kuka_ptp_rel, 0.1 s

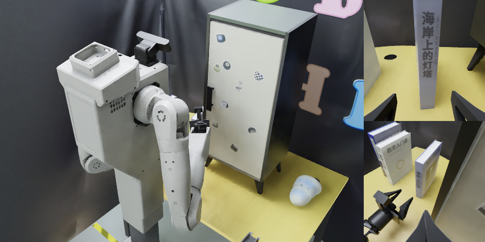R joints 20 -23 16 136 -3 -45 19, 406 -52 373, 68 58 -46, 67 -74 6, 0. L joints -19 2 -18 -89 -1 -16 -25, 490 109 127, 99 11 -9, 11 -99 1, 60. Camera -845 -986 1461, 63 53 -56, 64 -77 0

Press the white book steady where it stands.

R: PTP_REL {A1 -0.34, A2 -0.21, A3 0.37, A4 0.08, A5 -0.06, A6 0.22, A7 0.25}
L: PTP_REL {A1 0.58, A2 0.55, A3 -1.33, A4 0.81, A5 0.51, A6 -0.38, A7 -1.86}
L: GRIP(61.8)
